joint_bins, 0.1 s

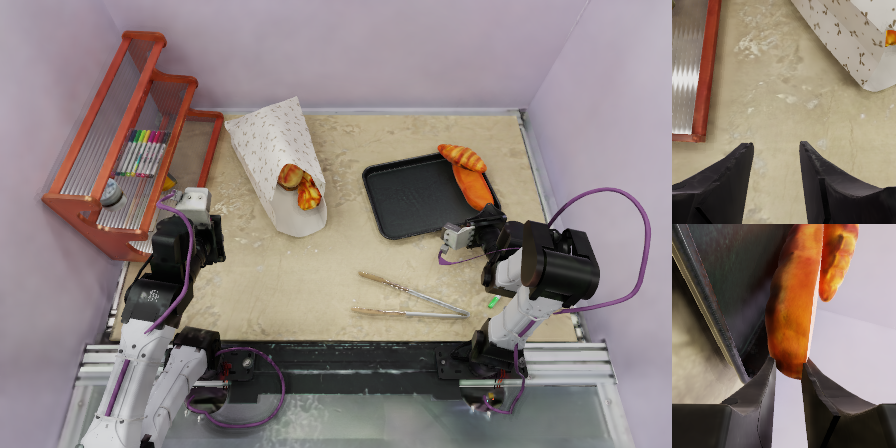R joints -15 101 15 65 -22 -99, 373 -372 56, 93 14 -35, 34 7 94, 17. L joints -10 33 41 -38 -8 -5, 228 284 202, 85 -1 -53, -1 -100 0, 38. Camera -155 24 977, 47 -1 -88, -1 -100 0

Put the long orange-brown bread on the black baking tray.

128 129 128 129 127 127 89 128 128 128 128 128 128 104
